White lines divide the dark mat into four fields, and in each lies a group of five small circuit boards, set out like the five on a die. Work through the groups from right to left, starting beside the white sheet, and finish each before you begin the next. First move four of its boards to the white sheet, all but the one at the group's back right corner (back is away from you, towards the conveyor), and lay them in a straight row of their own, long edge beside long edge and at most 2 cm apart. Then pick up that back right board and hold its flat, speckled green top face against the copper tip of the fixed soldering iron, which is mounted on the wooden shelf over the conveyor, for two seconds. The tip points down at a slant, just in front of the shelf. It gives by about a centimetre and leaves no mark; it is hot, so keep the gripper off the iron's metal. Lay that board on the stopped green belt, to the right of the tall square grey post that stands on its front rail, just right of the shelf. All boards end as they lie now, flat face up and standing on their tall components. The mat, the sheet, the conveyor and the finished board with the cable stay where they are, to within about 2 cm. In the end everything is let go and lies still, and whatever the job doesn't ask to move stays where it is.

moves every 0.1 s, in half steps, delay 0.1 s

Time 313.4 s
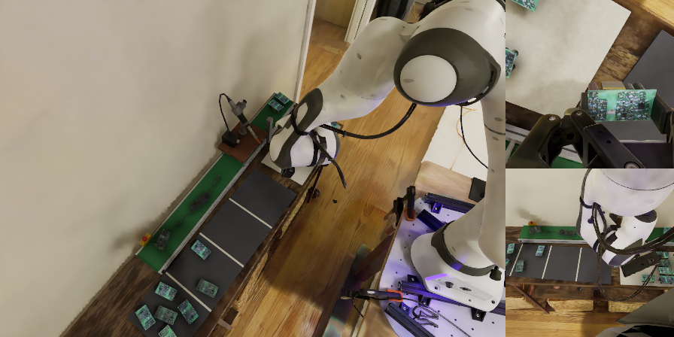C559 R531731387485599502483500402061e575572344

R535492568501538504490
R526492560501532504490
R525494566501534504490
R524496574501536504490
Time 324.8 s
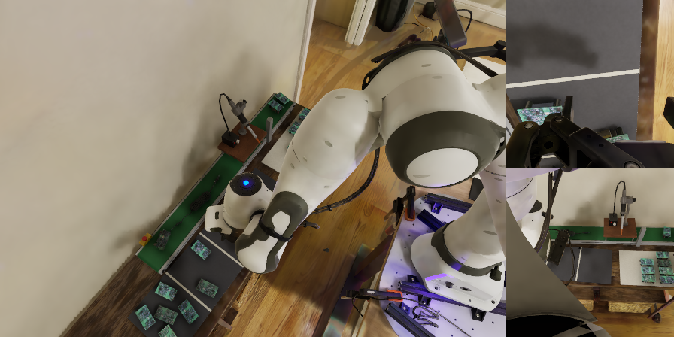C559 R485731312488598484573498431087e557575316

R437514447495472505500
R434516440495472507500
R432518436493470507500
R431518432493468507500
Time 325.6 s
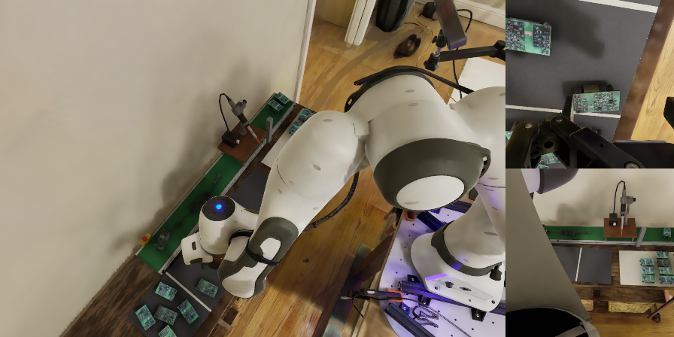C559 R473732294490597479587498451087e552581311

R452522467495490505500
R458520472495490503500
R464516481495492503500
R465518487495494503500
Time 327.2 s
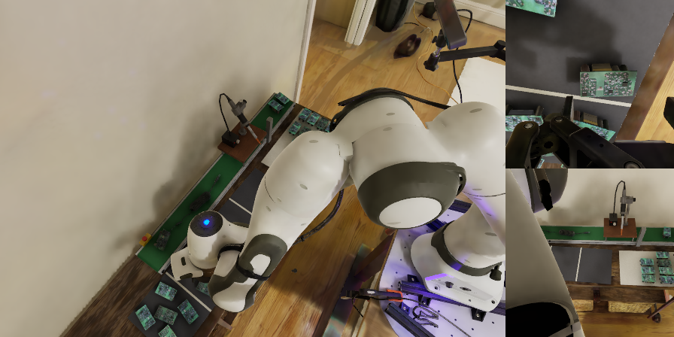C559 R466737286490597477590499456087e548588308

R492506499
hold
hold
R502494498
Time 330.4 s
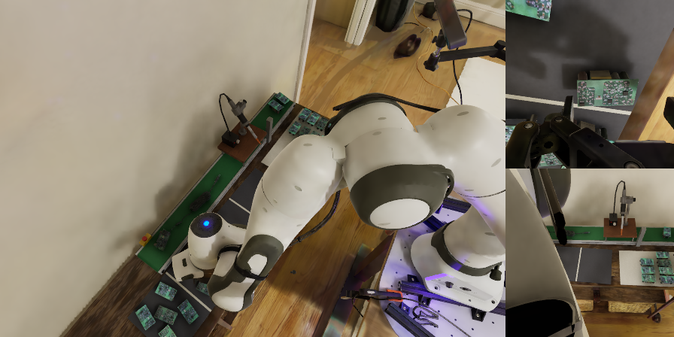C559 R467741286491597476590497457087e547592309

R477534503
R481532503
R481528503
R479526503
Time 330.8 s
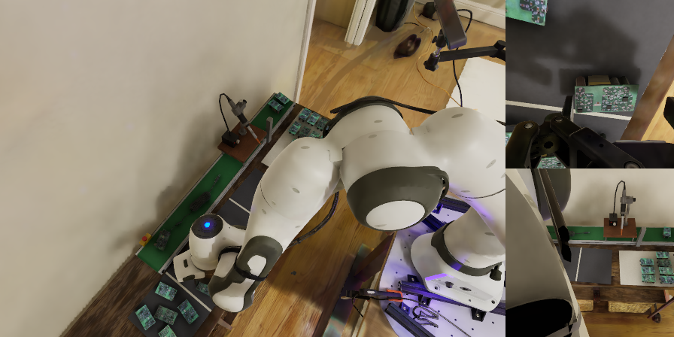C559 R468743286492597476590497457087e546593309

R479522503
R477522503
R477520503
R477520503
R479520503
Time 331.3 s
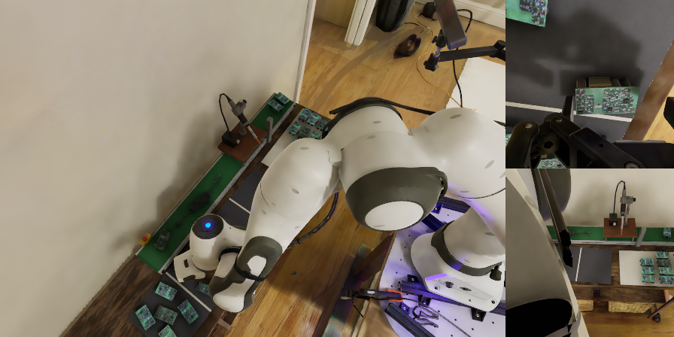C559 R467744286491597476590498457087e546594309

R486516502
R490512501
R494504499
hold
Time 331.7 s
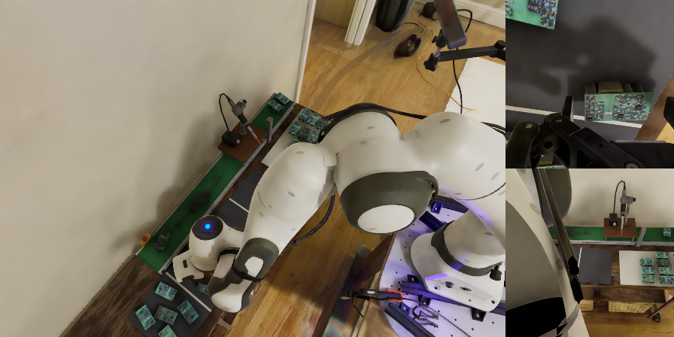C559 R465747287489597476590499457087e545597309

R500494498
R504494499
R505494497
R507494497
R507494497
R506494499
R506494499
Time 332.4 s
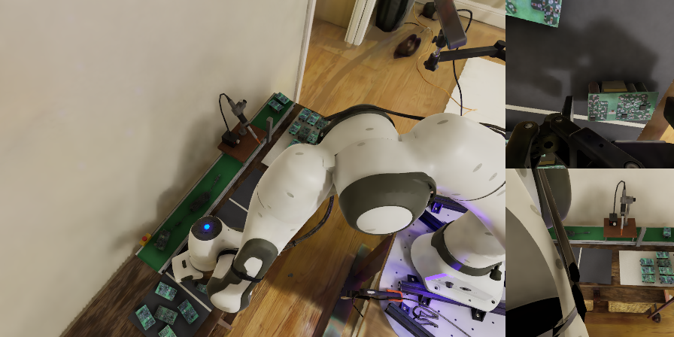C559 R465747286489596476590500457087e545598309

R506494501
R506494501
R506494503
R508496501
R508498501
R506500501
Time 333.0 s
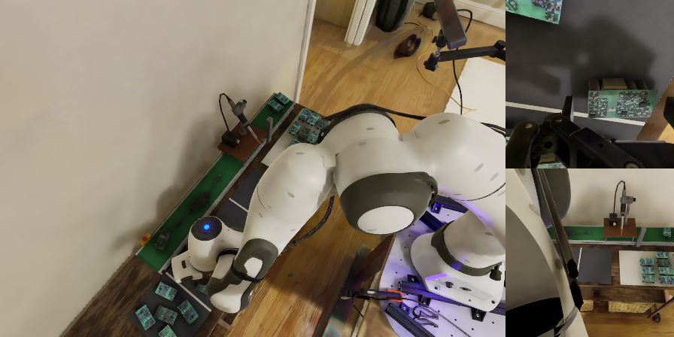C559 R465746286489597476590500457087e545597309

R504500503
hold
hold
hold
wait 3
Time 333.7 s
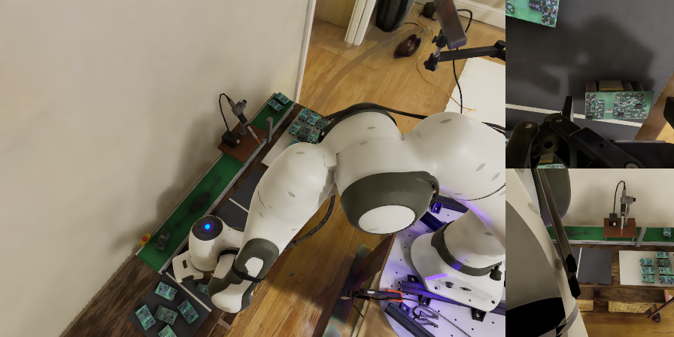C559 R465746287489597476590500457087e545597309

R500500500500500500460
R500500500500500500460
R500500500500500500460
R500500500500500500460
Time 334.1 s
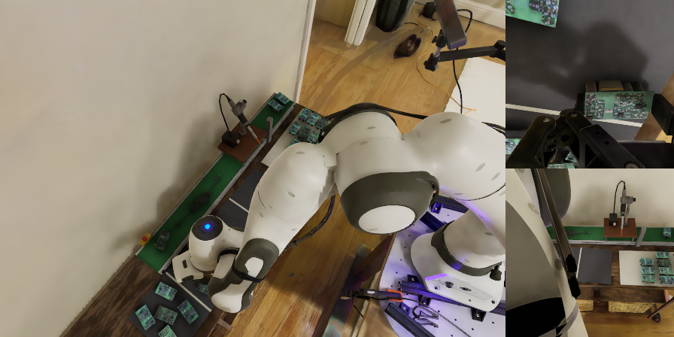C559 R465746287489597476590500457065e545597309

R500502498500500500460
R500502500500500500460
R500500500500500500460
R498500500
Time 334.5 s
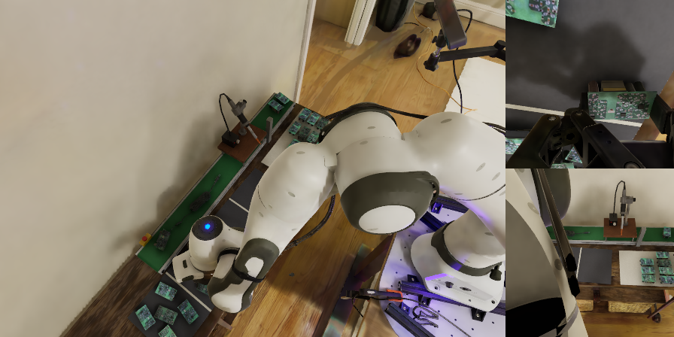C559 R465746287489597477590500457061e545596309

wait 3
R504478501
R508454499
R513430508
R516410516
R530420543500506498490
R543436565501512496490
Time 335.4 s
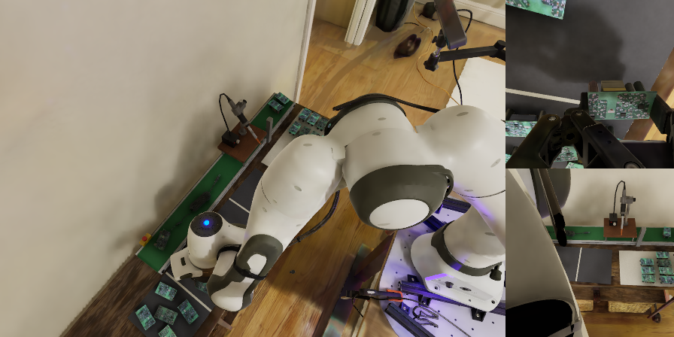C559 R465738288489597477590501457061e547591309

R552456578501516496490
R557476585503524494490
R557486585503530494490
R551490580505534497490
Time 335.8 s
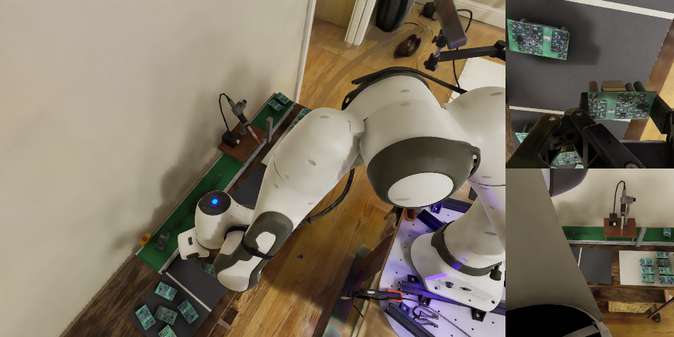C559 R472732300490597480587499450061e552582313

R546490577504536499490
R546490575504538501490
R544488575502536500490
R546488577502538500490
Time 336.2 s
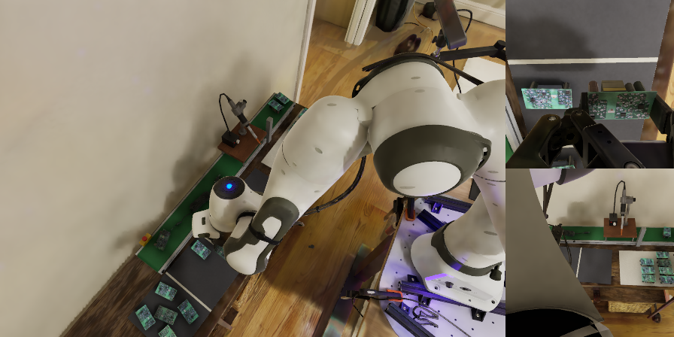C559 R479732312489598485577498436061e554579316

R545488581502538502490
R543488581502538502490
R543490581502536502490
R543490581500538502490
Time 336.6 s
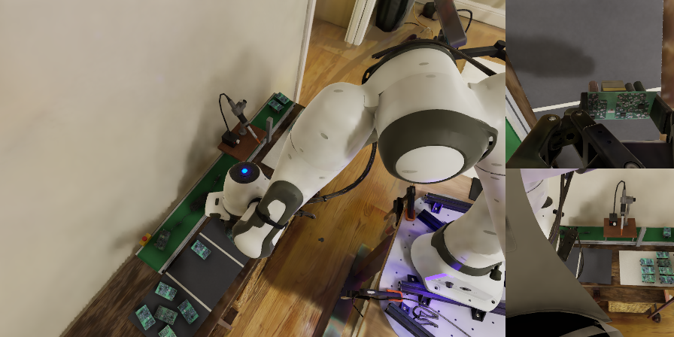C559 R486732325488599488564499423061e557576319

R541490579500536502490
R541490581500536502490
R541488581502538502490
R539488578502538502490
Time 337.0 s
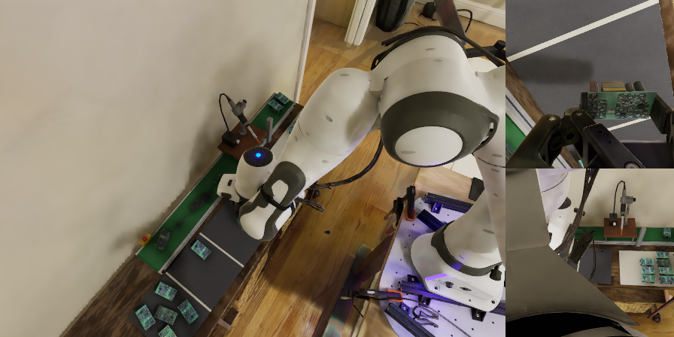C559 R493732338487599491550498413061e560575324

R539488578501538504490
R539490580501536504490
R539490580499536504490
R541490583499536504490
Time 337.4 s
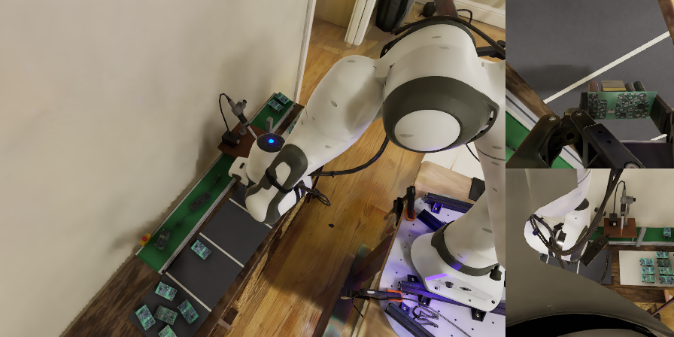C559 R500732350485599494533499406061e562574329

R539490582499538504490
R537490580501536504490
R535490580501538504490
R537490582501538504490
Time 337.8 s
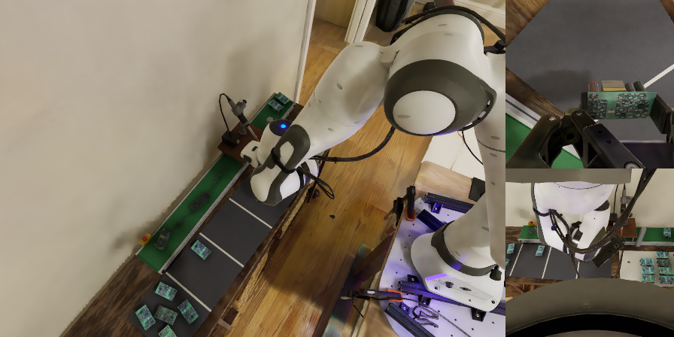C559 R507732363484599496516499401061e565573334

R535490580502536502490
R537492584501536504490
R534492586501538504490
R528492585501536506490
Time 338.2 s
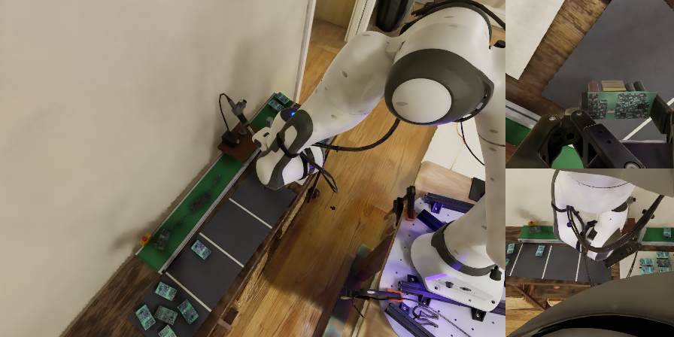C559 R515731377484599500495499400061e569573339

R526492590501538506490
R523494594501538506490
R521496594503536507490
R519498596503536508490
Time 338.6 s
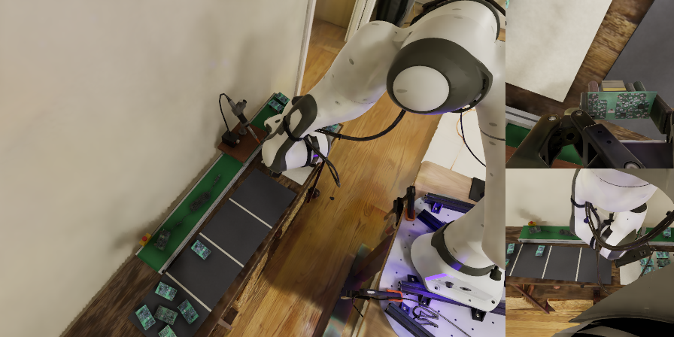C559 R521730388483599503480500402061e572573343

R517502595503538508490
R517506595503536508490
R514510601503536508490
R512516603503536508490
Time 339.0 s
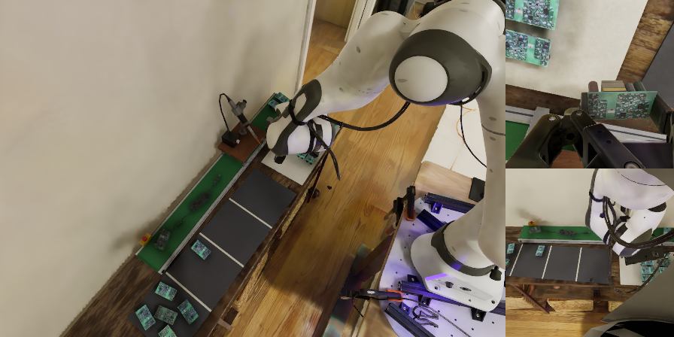C559 R526728401482598508463500407061e575573346

R509520606503536508490
R499522581503526508490
R498528583501518506490
R498534587501514506490
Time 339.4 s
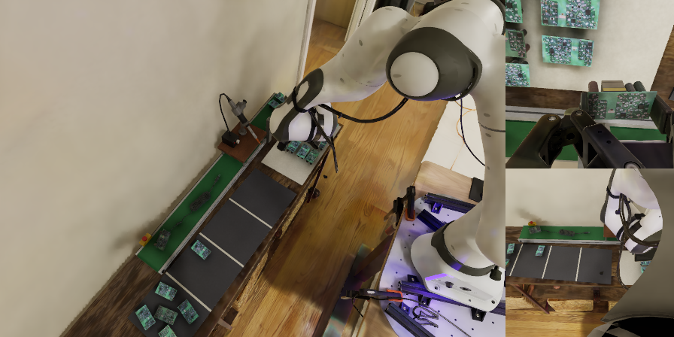C559 R530728413481597512449501414061e576576350

R501536595501514506490
R499534579501512506490
R495550562501508506490
R492560545
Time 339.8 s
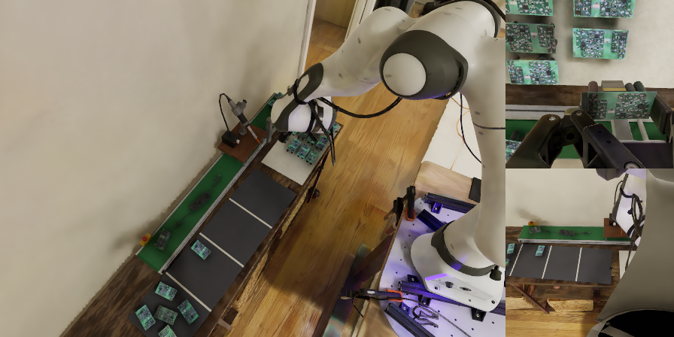C559 R532730424480597514444501417061e577580354

R487564535
R484564526
R483558522
R483546520
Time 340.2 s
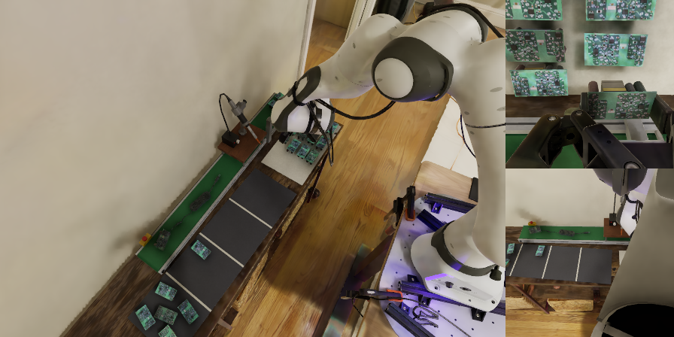C559 R533737426480597513443500418061e577586358

R485538520
R487534518
R488530516
R490528517
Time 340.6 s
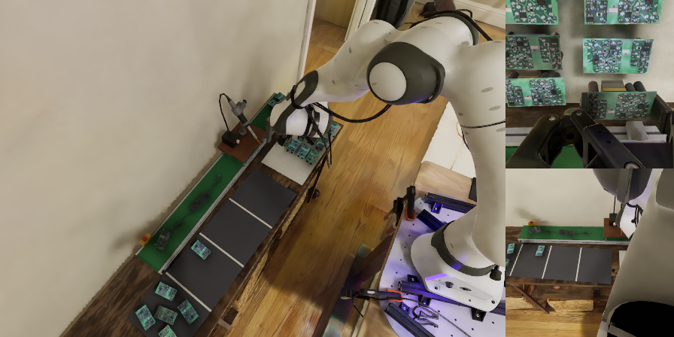C559 R533741426480597513442499418061e576589359

R490528515
R492528513
R492528511
R492524513
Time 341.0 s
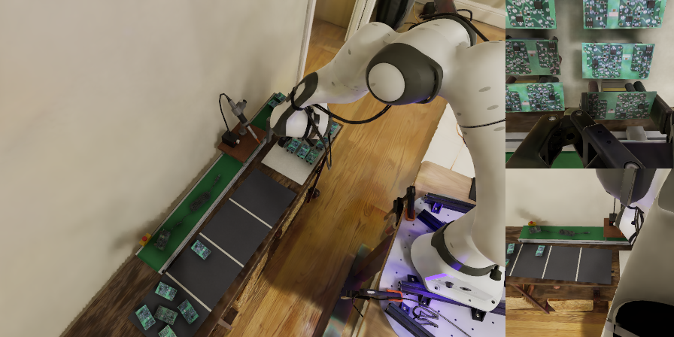C559 R533742426480597513442499418061e577591360

R492520515
R490516517
R490516517
R490514513
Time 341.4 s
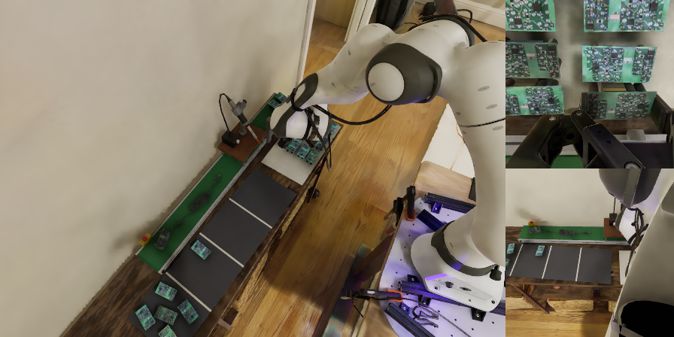C559 R533743426480597514443500418061e577592361

R495512509
R497508506
hold
hold
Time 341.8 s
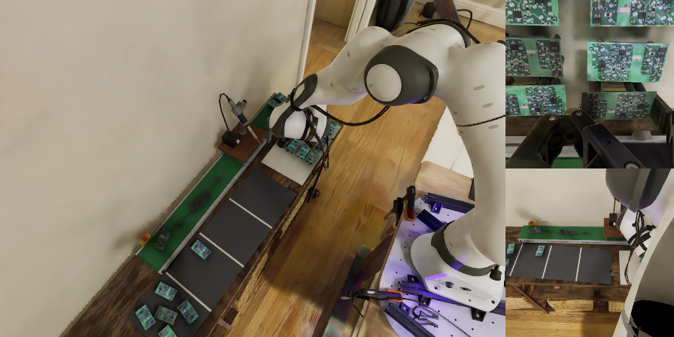C559 R532746428478597515443500418061e577594362

R498496498
R501496496
R501496496
R503496496
R503496496
R503496496
R503496496
R503496496
R503496496
R503496496
R503496496
R503496496
R503496496
R503496496
R503496496
R503498496
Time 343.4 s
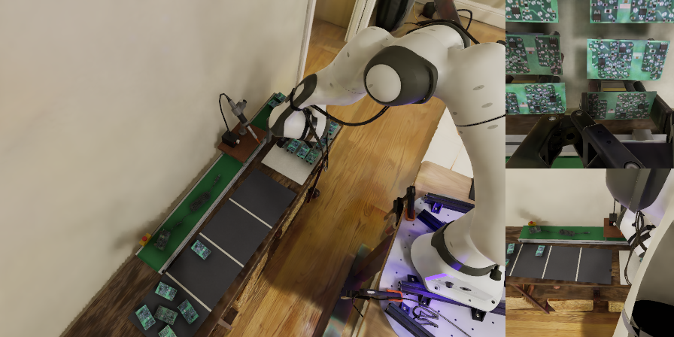C559 R532745428478596515443500418061e577594362

hold
hold
hold
hold
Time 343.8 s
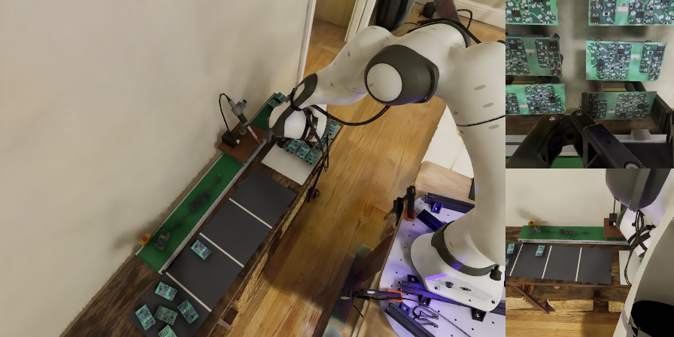C559 R532745427478596515443500418061e577594362

hold
R500500502500500498515
R500500502500500498515
R500500502500500498515
R500500502498500500509
